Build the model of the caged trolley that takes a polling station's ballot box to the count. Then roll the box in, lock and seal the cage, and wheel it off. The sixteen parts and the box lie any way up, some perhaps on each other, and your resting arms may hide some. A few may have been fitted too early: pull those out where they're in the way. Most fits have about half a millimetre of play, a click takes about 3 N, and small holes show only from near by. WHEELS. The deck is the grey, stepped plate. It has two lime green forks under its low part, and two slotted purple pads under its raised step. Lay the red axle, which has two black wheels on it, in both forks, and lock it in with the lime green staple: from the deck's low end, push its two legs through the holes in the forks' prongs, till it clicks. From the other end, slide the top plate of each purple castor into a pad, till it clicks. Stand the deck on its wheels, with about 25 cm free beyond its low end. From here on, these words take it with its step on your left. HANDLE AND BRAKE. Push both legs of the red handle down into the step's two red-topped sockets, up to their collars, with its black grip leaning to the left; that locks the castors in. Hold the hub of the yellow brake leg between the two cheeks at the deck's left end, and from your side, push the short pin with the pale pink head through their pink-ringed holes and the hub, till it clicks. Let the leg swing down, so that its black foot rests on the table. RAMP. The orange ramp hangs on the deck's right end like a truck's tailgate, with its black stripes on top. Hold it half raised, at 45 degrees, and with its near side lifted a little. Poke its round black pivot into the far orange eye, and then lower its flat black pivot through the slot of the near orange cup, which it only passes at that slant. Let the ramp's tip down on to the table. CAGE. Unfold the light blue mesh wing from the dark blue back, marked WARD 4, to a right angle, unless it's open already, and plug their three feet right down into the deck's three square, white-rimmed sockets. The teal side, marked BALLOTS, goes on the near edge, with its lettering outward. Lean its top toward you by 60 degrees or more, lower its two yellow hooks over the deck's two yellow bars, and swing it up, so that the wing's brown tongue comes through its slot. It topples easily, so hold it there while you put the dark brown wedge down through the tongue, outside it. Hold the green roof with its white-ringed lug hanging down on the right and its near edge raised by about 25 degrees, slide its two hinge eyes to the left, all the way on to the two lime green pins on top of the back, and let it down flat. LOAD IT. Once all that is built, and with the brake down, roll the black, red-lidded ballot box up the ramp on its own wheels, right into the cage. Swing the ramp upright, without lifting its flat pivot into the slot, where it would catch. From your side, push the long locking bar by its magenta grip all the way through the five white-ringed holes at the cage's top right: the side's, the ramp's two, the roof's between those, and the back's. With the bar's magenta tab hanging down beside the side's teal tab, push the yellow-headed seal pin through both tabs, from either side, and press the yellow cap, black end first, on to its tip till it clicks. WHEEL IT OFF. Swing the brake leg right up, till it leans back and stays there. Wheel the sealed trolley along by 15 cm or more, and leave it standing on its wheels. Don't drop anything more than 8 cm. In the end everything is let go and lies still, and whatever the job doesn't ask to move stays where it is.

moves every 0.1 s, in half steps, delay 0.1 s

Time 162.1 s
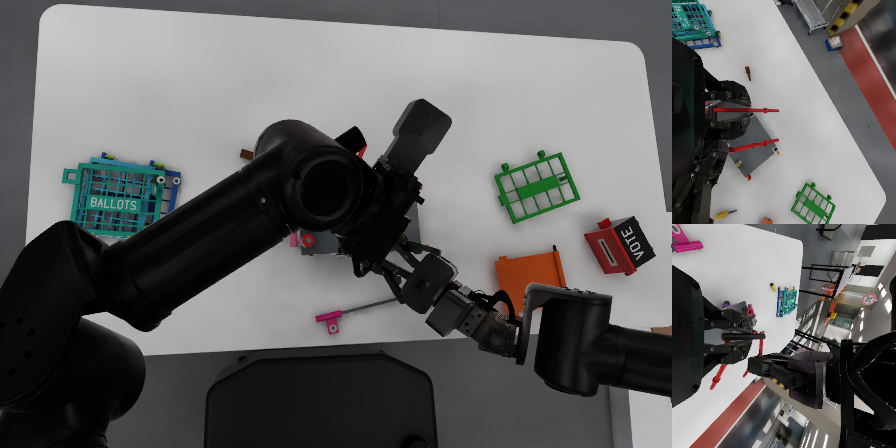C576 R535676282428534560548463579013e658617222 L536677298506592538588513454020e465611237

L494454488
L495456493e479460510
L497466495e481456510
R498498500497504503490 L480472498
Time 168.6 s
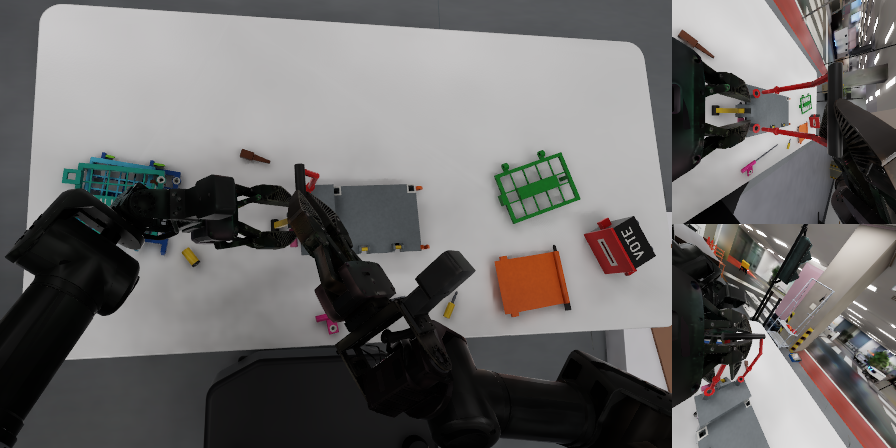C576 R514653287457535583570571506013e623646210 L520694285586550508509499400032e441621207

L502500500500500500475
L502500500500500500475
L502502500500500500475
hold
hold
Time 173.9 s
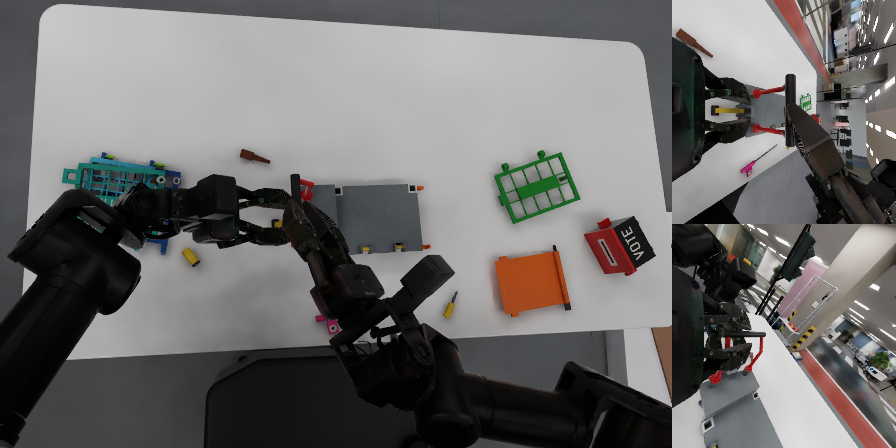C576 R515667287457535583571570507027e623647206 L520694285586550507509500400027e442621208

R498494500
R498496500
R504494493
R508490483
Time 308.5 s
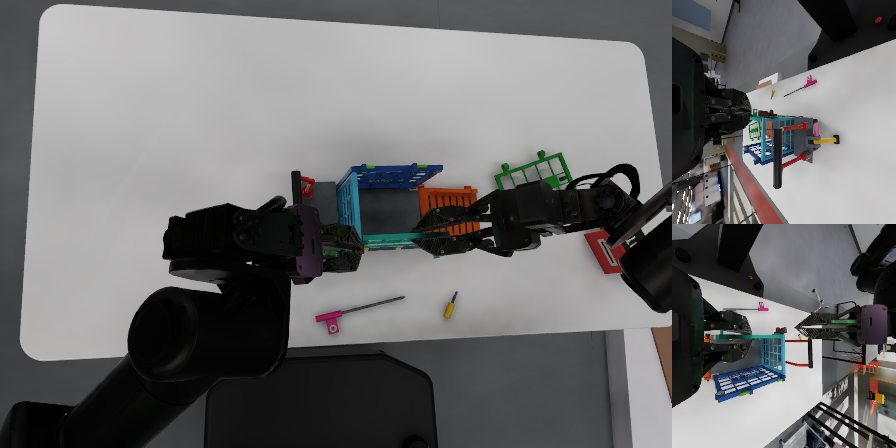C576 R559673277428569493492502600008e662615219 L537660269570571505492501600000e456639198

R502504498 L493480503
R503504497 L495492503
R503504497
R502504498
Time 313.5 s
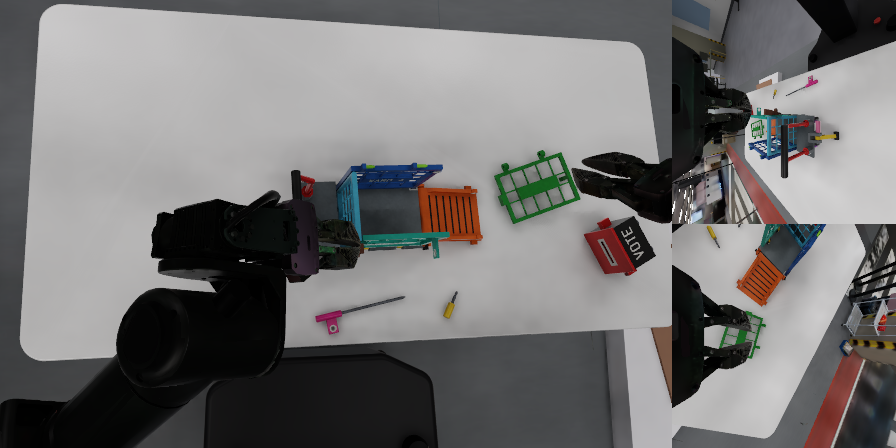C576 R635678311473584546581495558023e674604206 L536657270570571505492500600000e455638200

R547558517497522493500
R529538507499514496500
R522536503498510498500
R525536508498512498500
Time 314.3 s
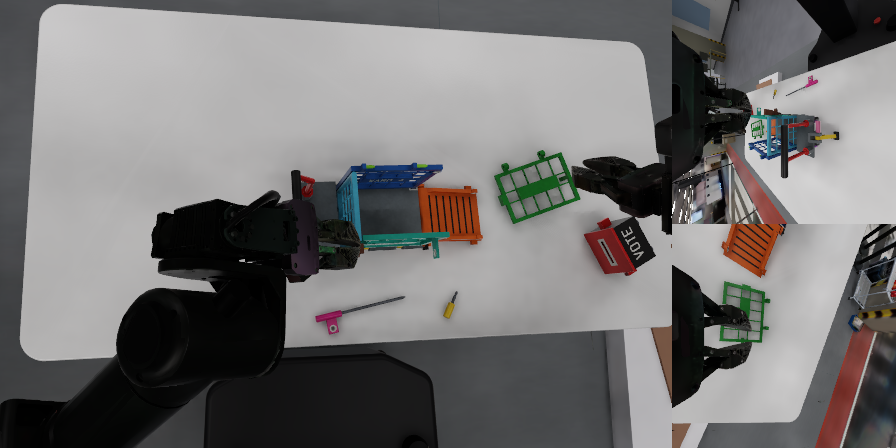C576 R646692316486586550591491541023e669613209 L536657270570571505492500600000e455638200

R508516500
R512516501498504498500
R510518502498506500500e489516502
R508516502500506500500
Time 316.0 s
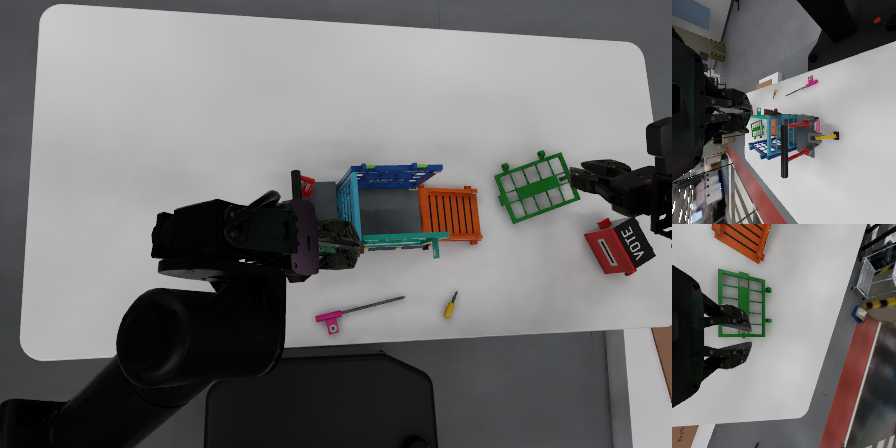C576 R649699317490586550593490536023e666617210 L536657270570571505492500600000e455638200

R495522515
R493516511
R495512511
R497512512
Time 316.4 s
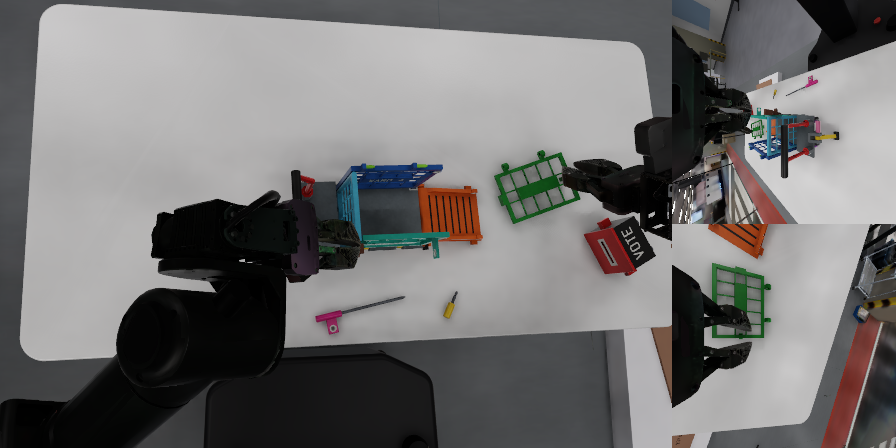C576 R648703319490586550593490536023e664619211 L536657270570571505492500600000e455638200

R495512511
R496510509
R496506509
R498506508
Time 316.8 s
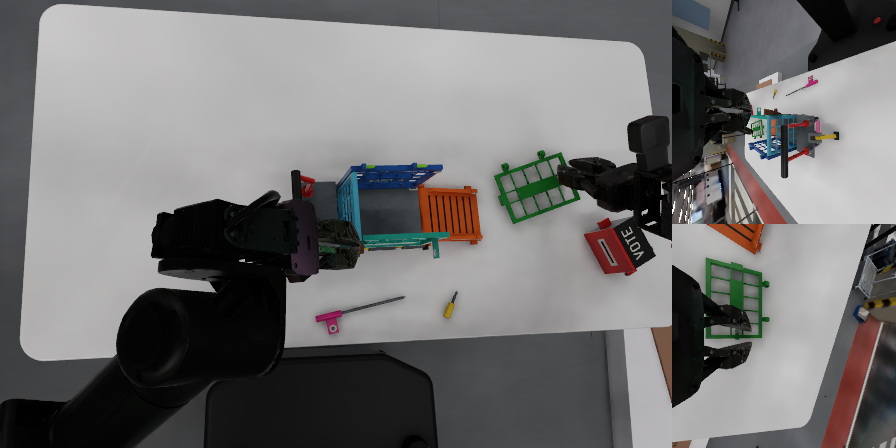C576 R648705320490586550593490536023e663620213 L536657270570571505492500600000e455638200

R498510510
R496506507
R497502503498500500477
R500498502500500500477
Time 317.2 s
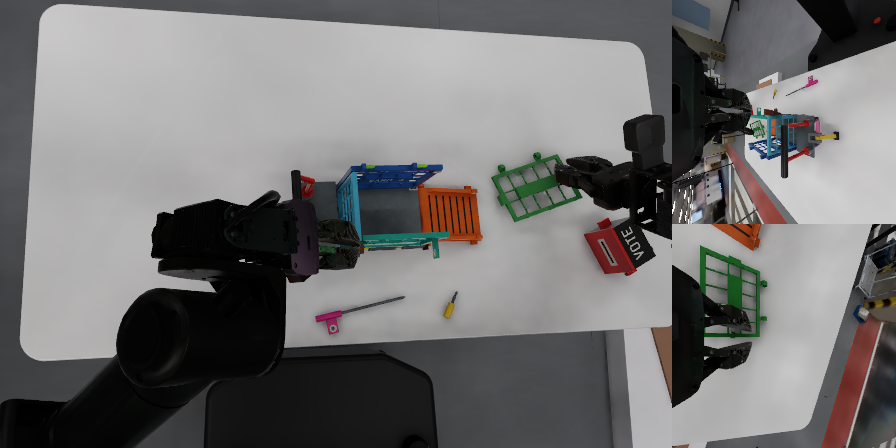C576 R648707321490586549593490536017e661620214 L536657270570571505492500600000e455638200

R499498504500500500484
R500498502500500500494
R500498502500500500494
R498498502500500500494
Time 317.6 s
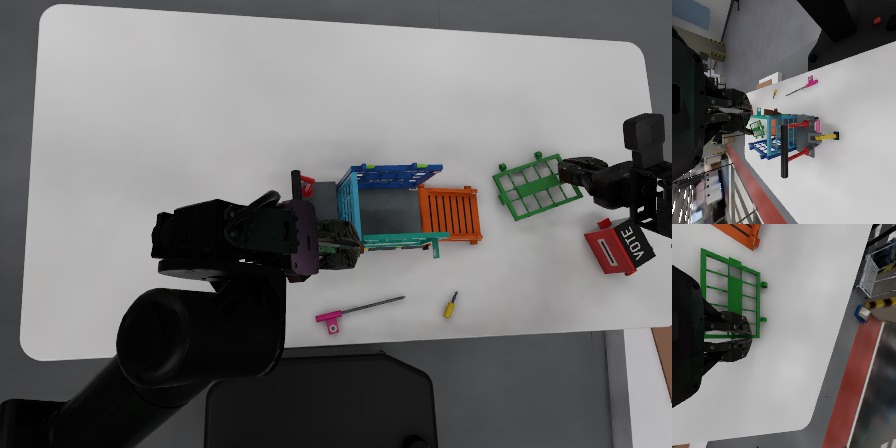C576 R648707321490587549593490536007e661620214 L536657270570571505492500600000e455638200

hold
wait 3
R500490500 L490498498
R500480500 L480496498
R498452502500502500494 L460494497
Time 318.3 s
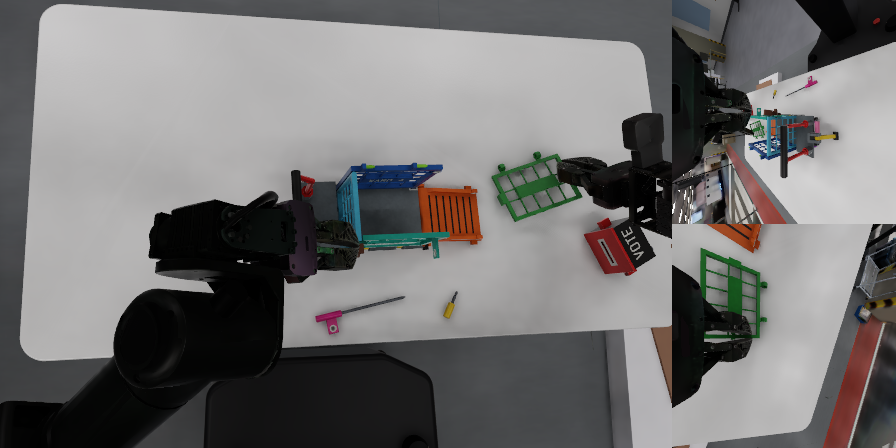C576 R647706321490587549593490536007e661620214 L535656270570571505492500600000e454638199

R494432501498504500494 L446492496
R484422500498504500494 L443494498
R478422499496504499494 L449494497
R478430499 L458496497
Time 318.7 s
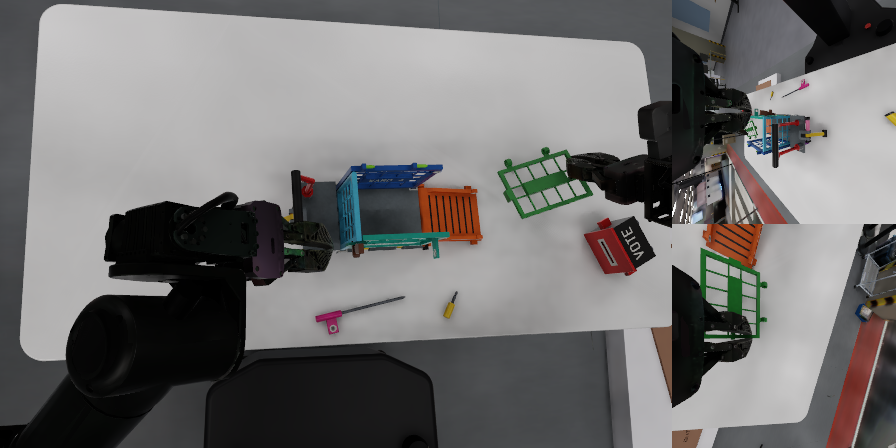C576 R644695319492588546594491534007e662617216 L526655269570571505493500600000e450636195

R469432499498504502494 L467498499
R463436492494506501494 L476498499
R460434495496504501494 L480498498
R456436496495504503494e482488533 L488500499
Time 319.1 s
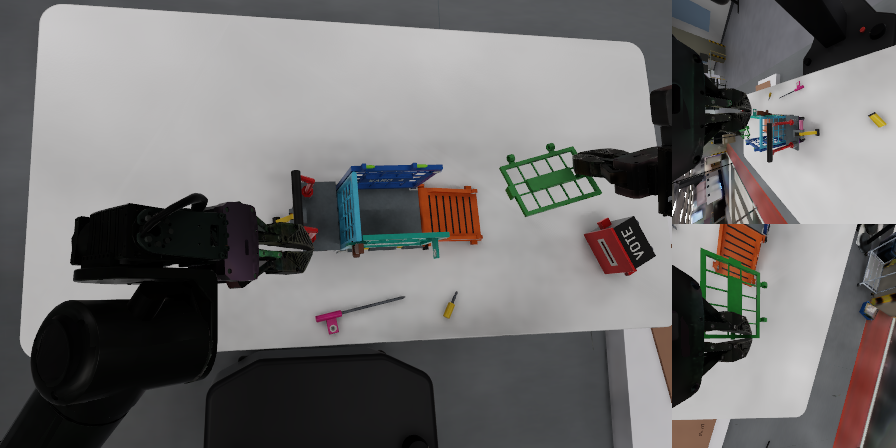C576 R638683317493591542595492532007e660616220 L520654268570571505492500600000e448635192

R453440492493506503494e496466536 L496500501
R461444493494506499494
R464454488493506496494
R454460486492508498494
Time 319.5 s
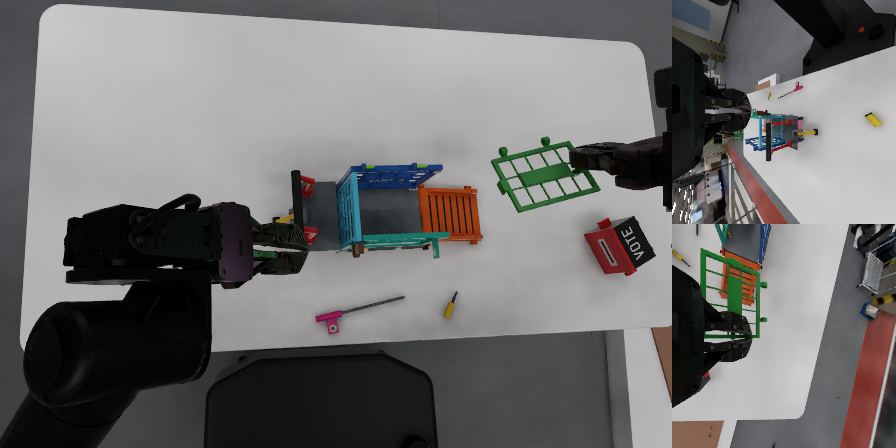C576 R627670314494593537596495528007e658611227 L519654268570571505492500600000e447635191

R450466485492508500494
R446474484490506500494e503460521
R443478479490506498494e508454520
R451478479491506496494
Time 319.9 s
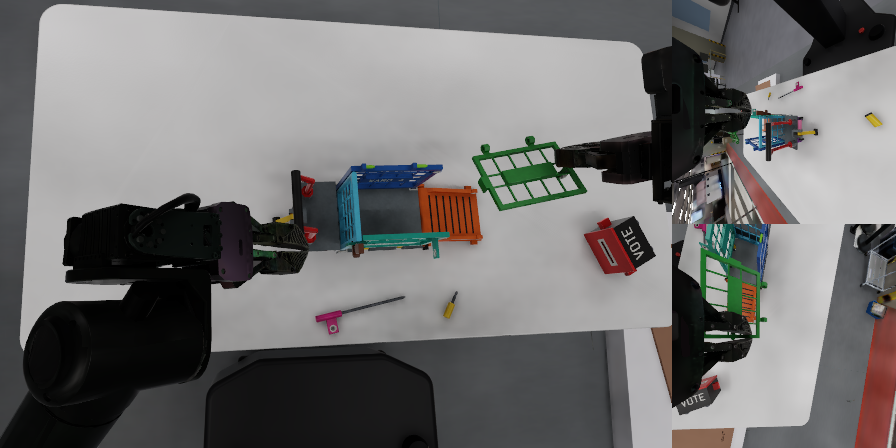C576 R616664311494595532597498524007e656608232 L519654268570571505492500600000e447635191

R444486477490506498494
R437488480490506498494
R431492477490506500494e487472524
R433498477490506500494e487470524
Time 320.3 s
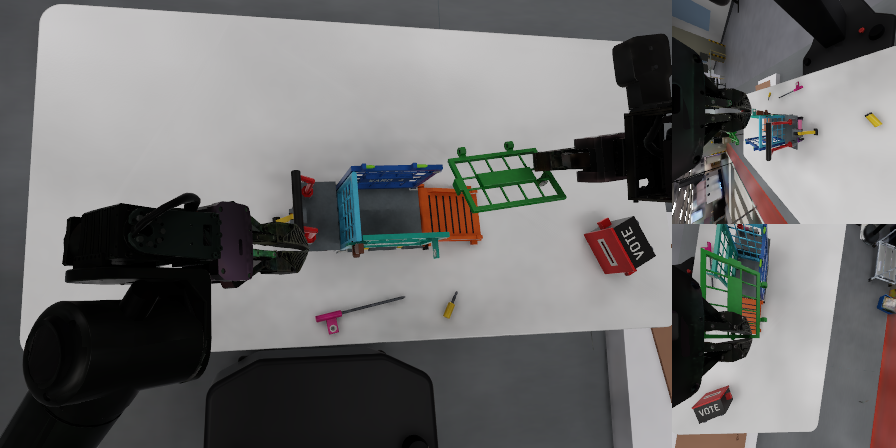C576 R601661305496597524598499518007e653603236 L519654268570571505492500600000e447635191

R440502476488506497494
R438506476488506497494
R441510481490506500494
R453512483492506500494e482482518
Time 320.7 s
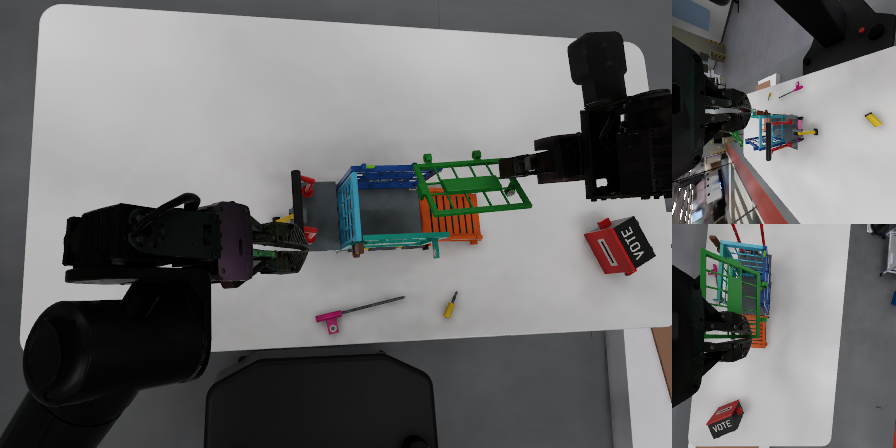C576 R589662301498599517599500514007e649600240 L519654268570571505492500600000e447635191

R464512488492504498494e488474518
R475508490495504497494
R479508493
R487506495496502499494
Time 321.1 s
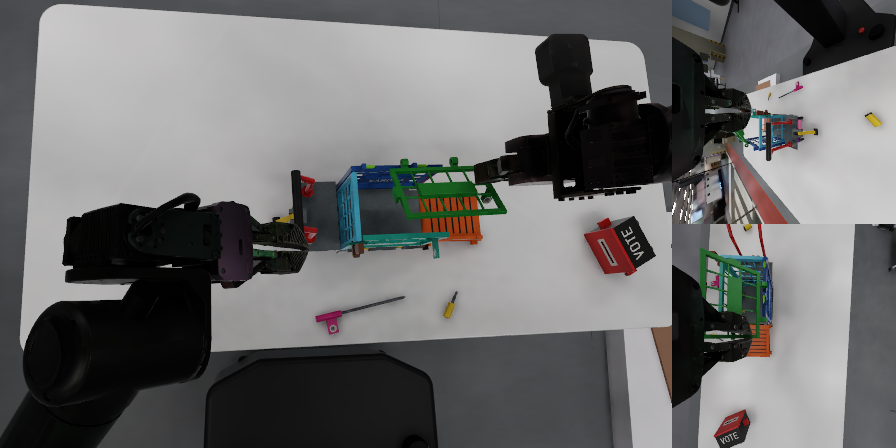C576 R583663299499599513599499510007e646597243 L519654268570571505492500600000e447635191

R487508495e498472510
R491508496496502501494e502464511
R496504499
R494506499498504498494
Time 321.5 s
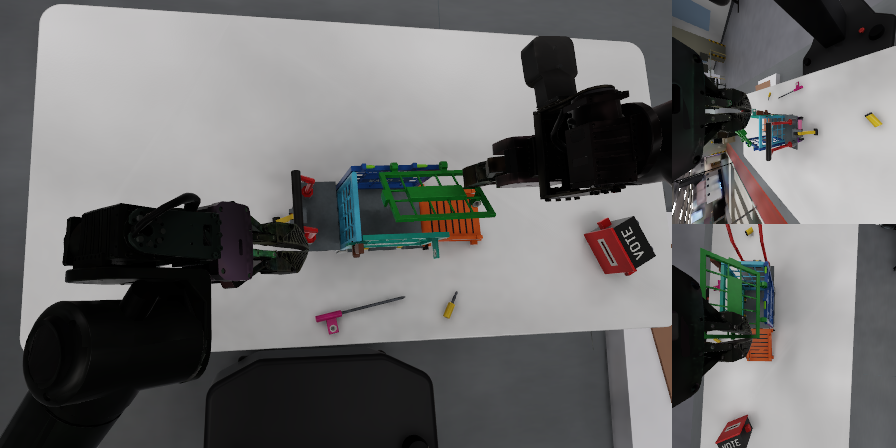C576 R580664298499599510599500510007e645594245 L519654268570571505492500600000e447635191

R489508495496504499494
R491506496e498470508
R498504500e503470507
R508504500
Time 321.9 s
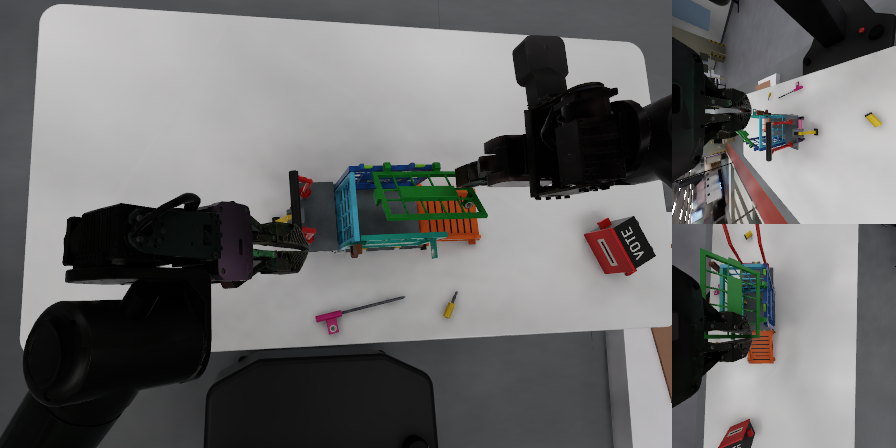C576 R578665297499600509600500509007e644592246 L519654268570571505492500600000e447635191

R506504499
R504504499
R506504499
R504504499
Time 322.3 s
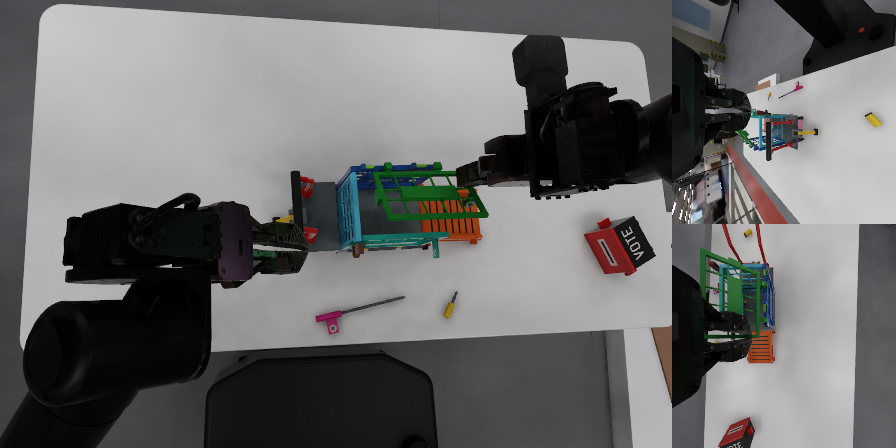C576 R578665297499600509600500509007e644591246 L519654268570571505492500600000e447635191

R502504498
R502504498
R502504498
R502504498
R502504498
R502502498
R502502498
R502504498
R502504498
R502502498
R502502498506500499494
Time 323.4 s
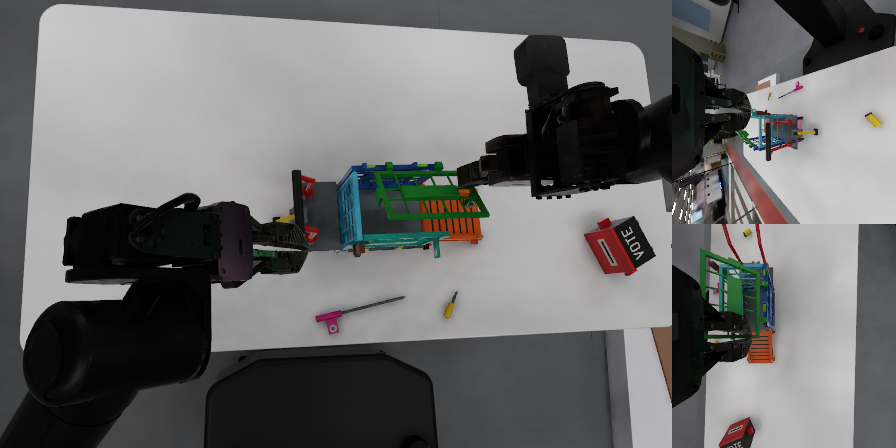C576 R578665298499600509600500509007e645591246 L519654268570571505492500600000e447635191

R502500498512500501494
R501498496520498502494
R499494496526498502494e540486476
R497492495522498503494e533480481
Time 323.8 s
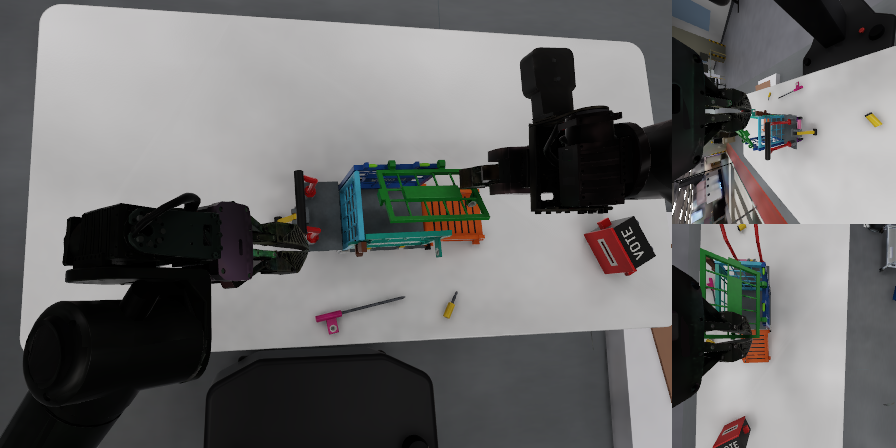C576 R580666298499597522600499508007e650591243 L519654268570571505492500600000e447635191

R497488497518496502494
R498490500510498500494
R495494497
R498496502
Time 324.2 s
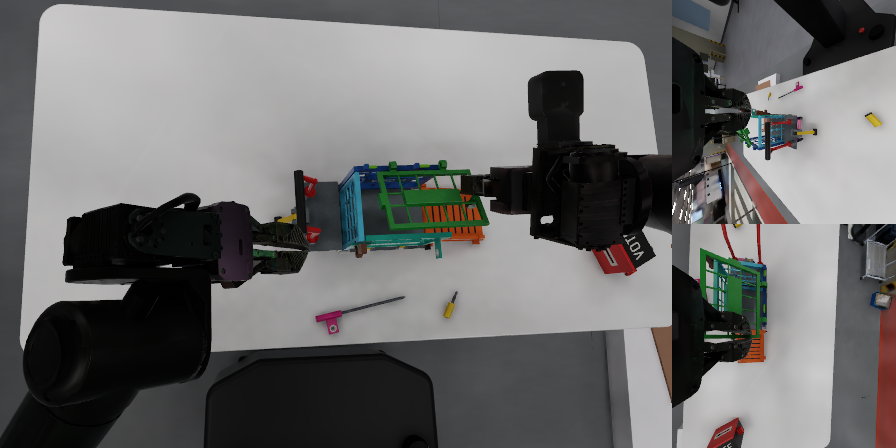C576 R580665297499595530600498510007e653589241 L519654268570571505492500600000e447635191

R498496502
R498496502
R498496502
R498496502
R498496502
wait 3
R494504501
R490508500
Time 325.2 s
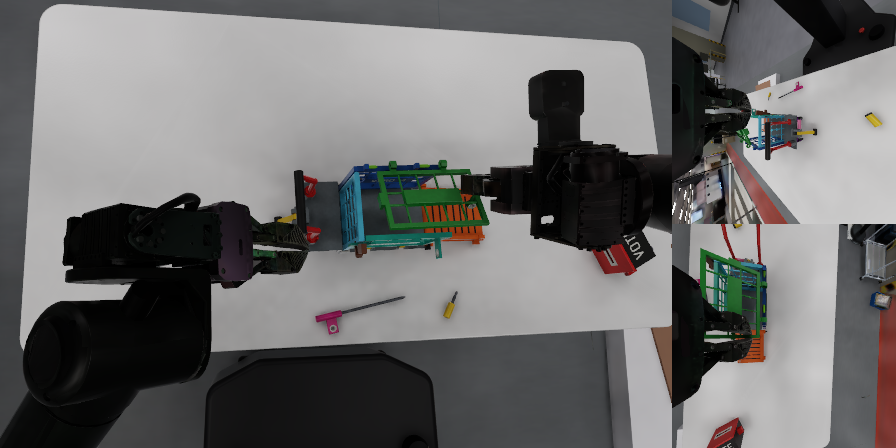C576 R579664297498595530600499510007e653589241 L519654268570571505492500600000e447635191

R490512500
R492516498
R492512498
R492506498e497484505
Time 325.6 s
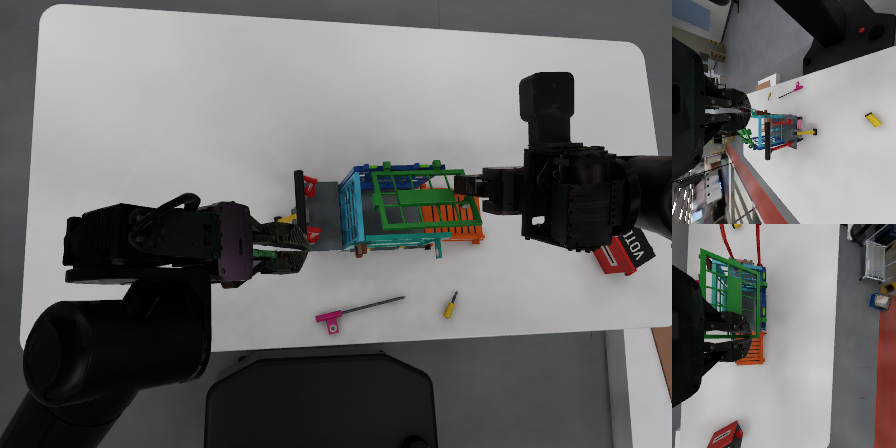C576 R577666297499595530600498510007e652590242 L519654268570571505492500600000e447635191

R490504498e496480507
R490500500
R484500497
R484502498
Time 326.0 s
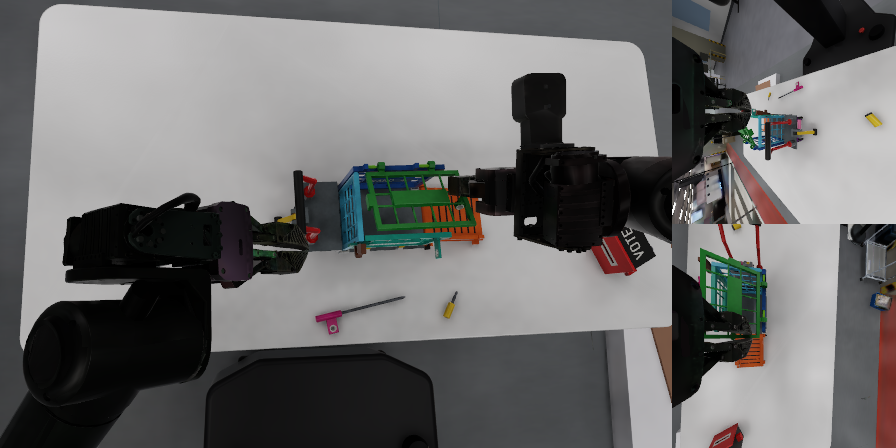C576 R575666297498595530600499510007e650588243 L519654268570571505492500600000e447635191

R488502499
R490502500
R488502499e492484507
R492502498e495480505
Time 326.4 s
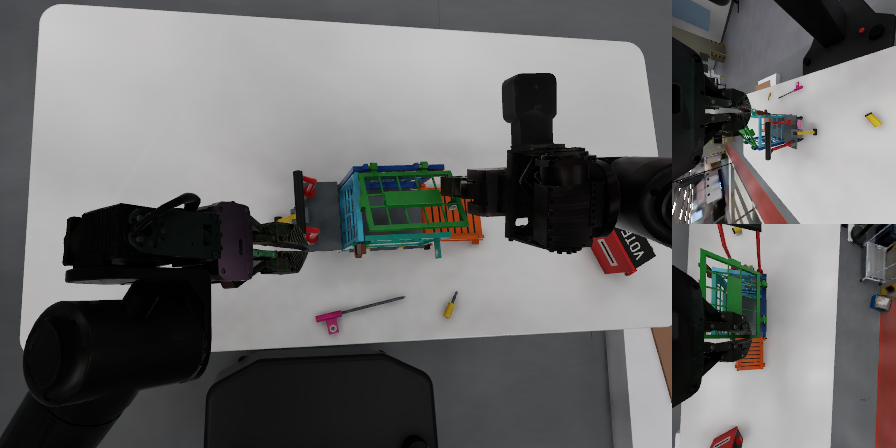C576 R572666297498595530600499509007e649588244 L519654268570571505492500600000e447635191

R496500499
R496500499
hold
hold
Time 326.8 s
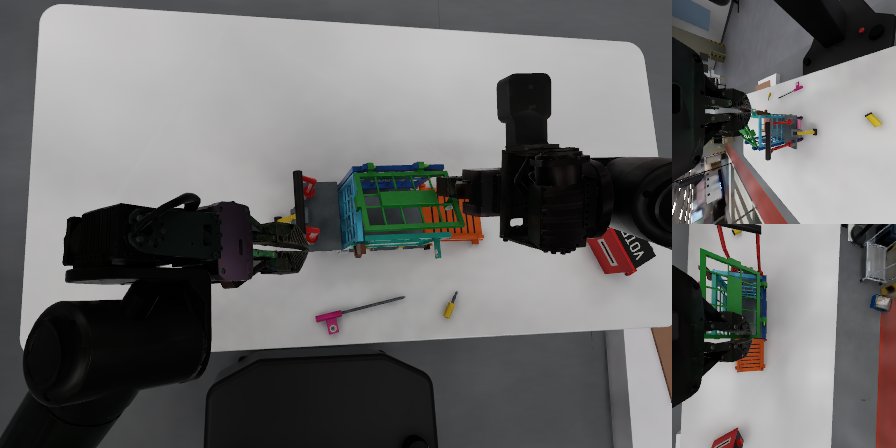C576 R571666297498595530600499510007e648586245 L519654268570571505492500600000e447635191

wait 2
R500502500504500501494
R500504500510500502494
R500508498516500503494
R501510496522500503494
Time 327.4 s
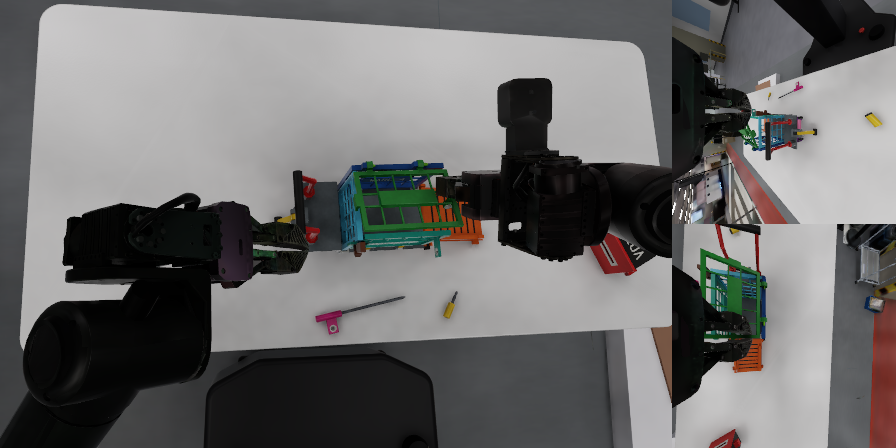C576 R571666297498593537600499510007e650587244 L519654268570571505492500600000e447635191

R501510494526500502494
R502512492528500502494
R502512492528500504494
R502512492526500504494
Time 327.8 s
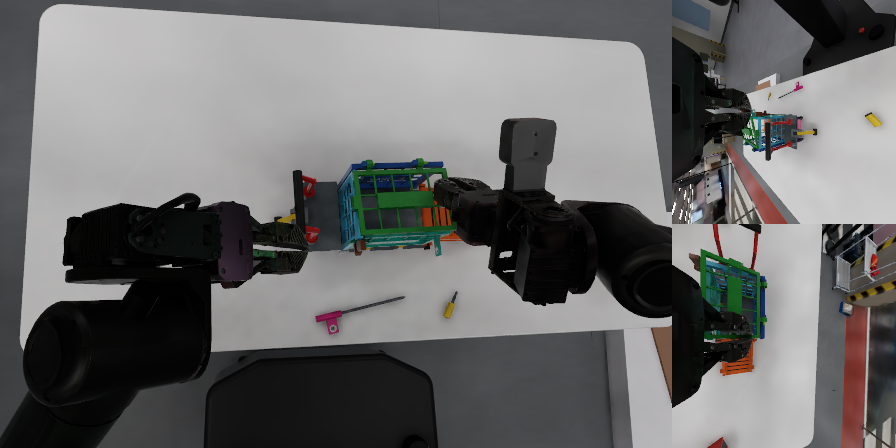C576 R571668298496583555600498510007e653591240 L519654268570571505492500600000e447635191

R502510492518500502494e508514490
R502508492512500503494
R503504497506500501516
R503504497500500500516
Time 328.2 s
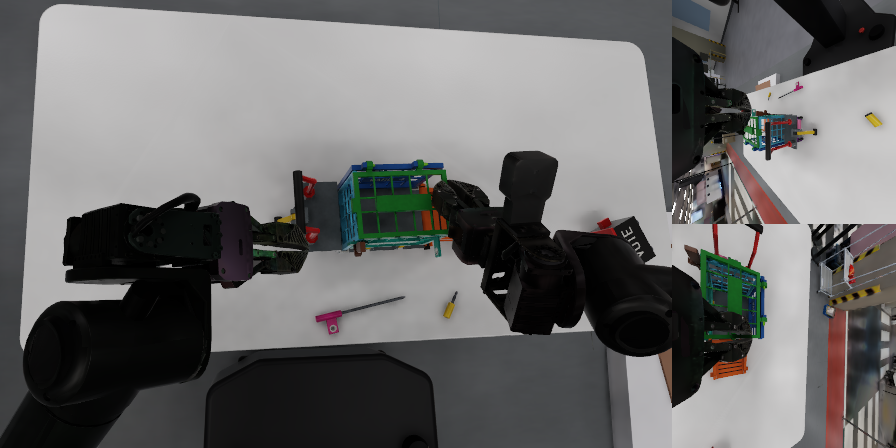C576 R571669297495578563600499509007e655594238 L519654268570571505492500600000e447635191

R500502498500500500514
R500500500500500500506
hold
hold
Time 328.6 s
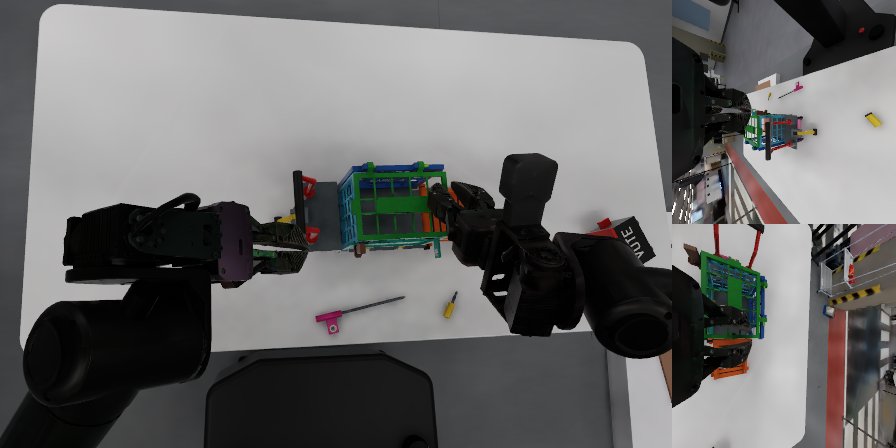C576 R571669297495578563600499509021e655594238 L519654268570571505492500600000e447635191

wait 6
R501492494
R501484488
R505472479
R508462475500496498500
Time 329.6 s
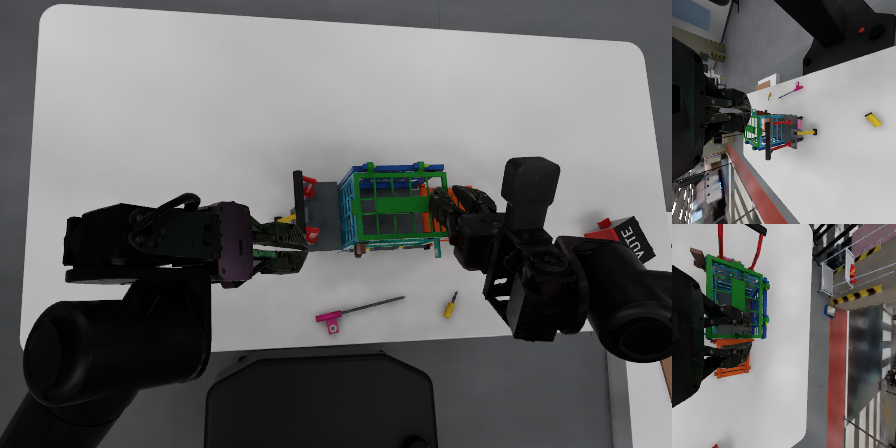C576 R572667294495578562600499509022e657593237 L519654268570571505492500600000e447635191

R521470478499488494500
R534480485498482491500
R551498491495476487500
R561510495493470484500
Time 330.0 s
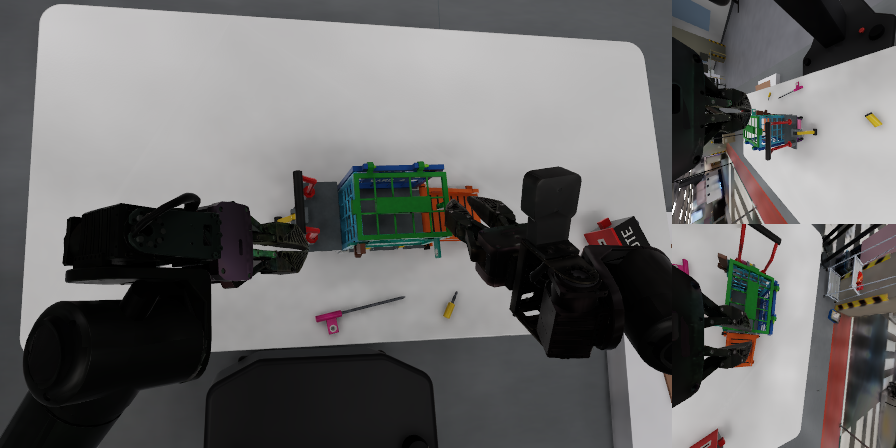C576 R576664289493580559598494520022e662589233 L519654268570571505492500600000e447635191

R568516499494468482500
R571516502494470482500
R570516499492470482540
R569516501492470482540
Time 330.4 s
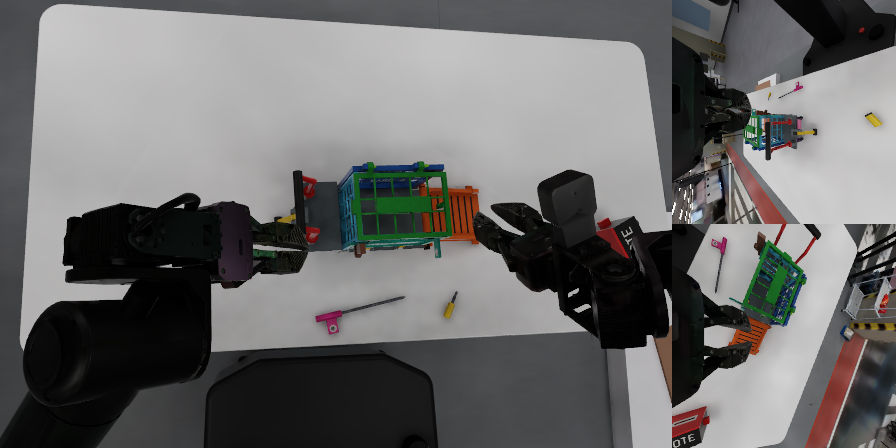C576 R590669287489586550587484546030e669582226 L519654268570571505492500600000e447635191

R569516501494470482540
R569516501494470482540
R568518499491470484536
R566518498491468484526
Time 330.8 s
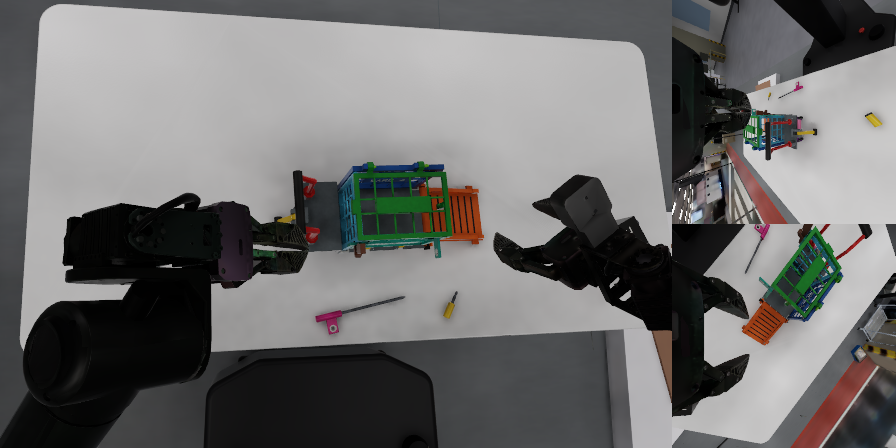C576 R603673286488590542571478567084e672579222 L519654268570571505492500600000e447635191

R568518497492468482513
R567518494492470482500e513504480
R567518494492470482500e513506478
R562520489491470484500
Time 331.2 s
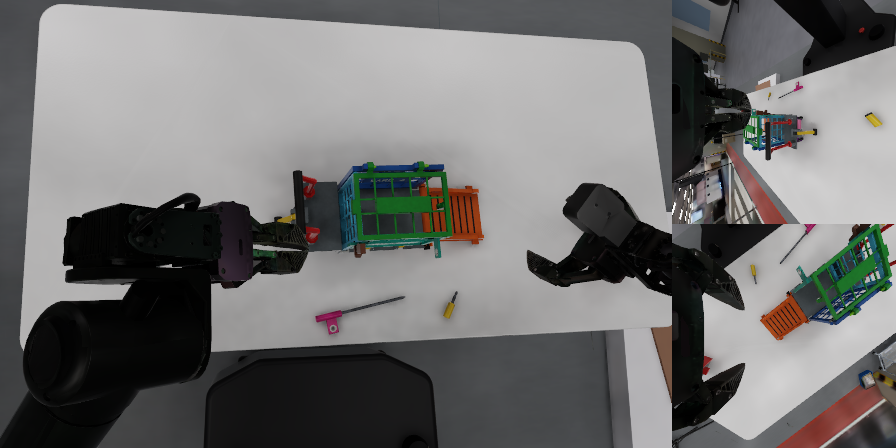C576 R615677285491593535553475581097e674578219 L519654268570571505492500600000e447635191

R560522487491468484500
R562522487489468483500
R562522487489468483500
R562522489489468483500
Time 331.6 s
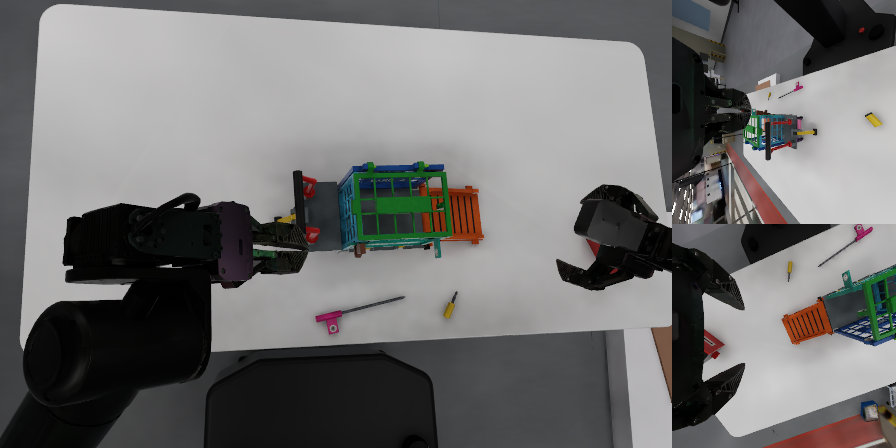C576 R628681284495596527529476593097e676578214 L519654268570571505492500600000e447635191

R564522488489468483500
R568522489491470484500
R568524489489470483500
R568524489489470483500
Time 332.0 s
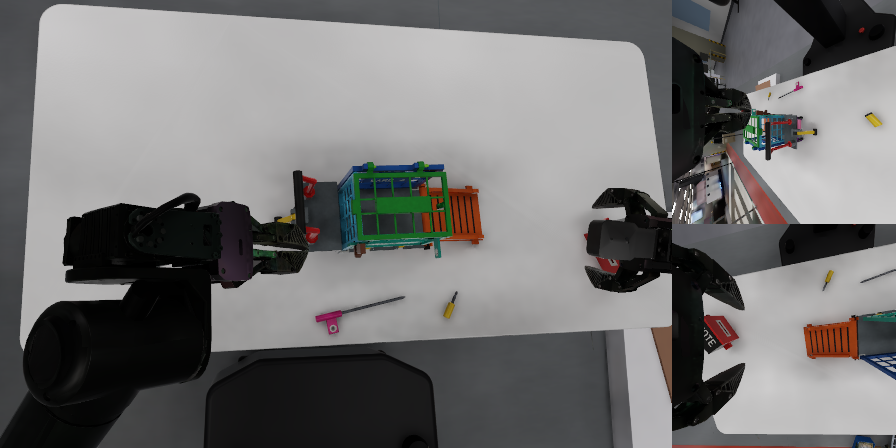C576 R640685282501598520503480598097e678578210 L519654268570571505492500600000e447635191

R567522492491468484500e509512477
R570522491491468484500
R566524488489472483500
R559520491491476486500
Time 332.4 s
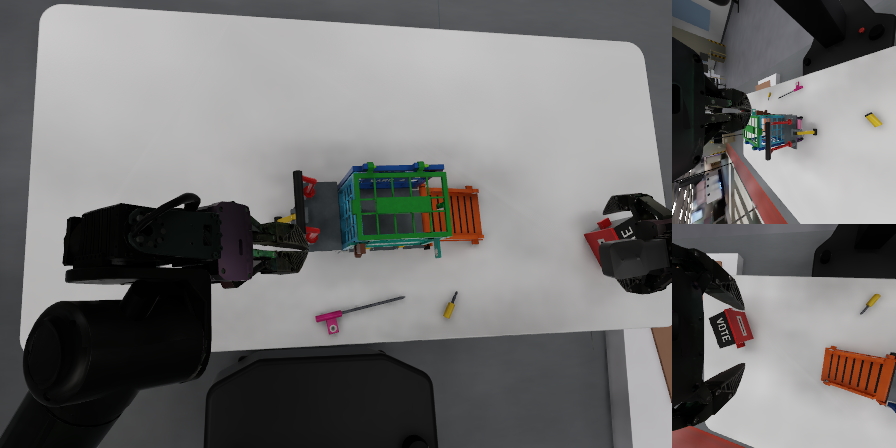C576 R655690280510599514475489596097e680580206 L519654268570571505492500600000e447635191

R543516493494482488500
R536510496496484491500
R530508496495484493500
R529506498495488493500
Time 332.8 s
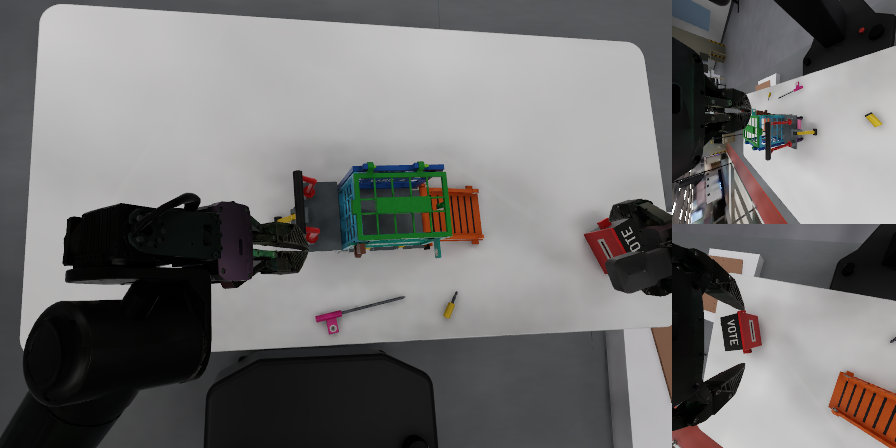C576 R662693279515598512462495592097e680580205 L519654268570571505492500600000e447635191

R525506499497492493500
R518504500499492496500
R510502500498494498500
R512502501498494498500
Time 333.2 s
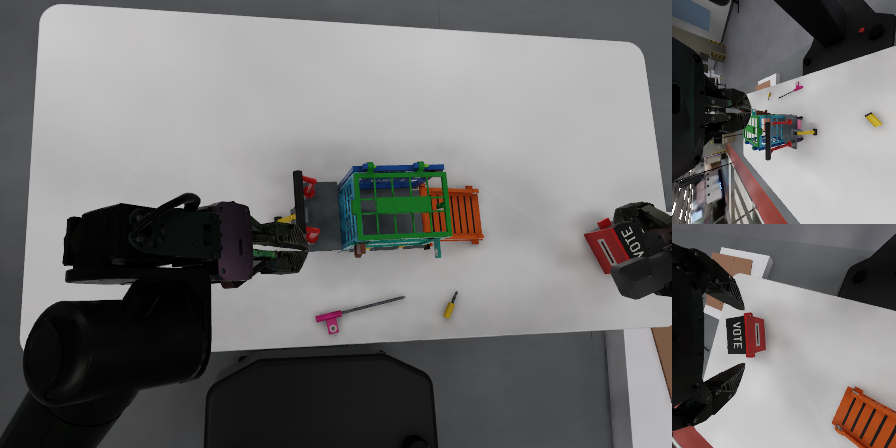C576 R665694278517598511457498590097e680580205 L519654268570571505492500600000e447635191

R514502501499494496500
R516504500499492496500
R512502501498494498500
R508500502
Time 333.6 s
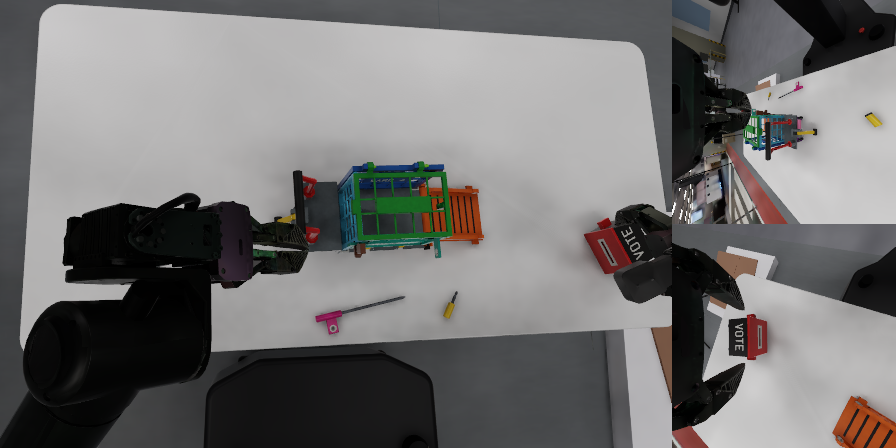C576 R668695278519598510453500588097e680580205 L519654268570571505492500600000e447635191

hold
hold
hold
R502506502
R503512505
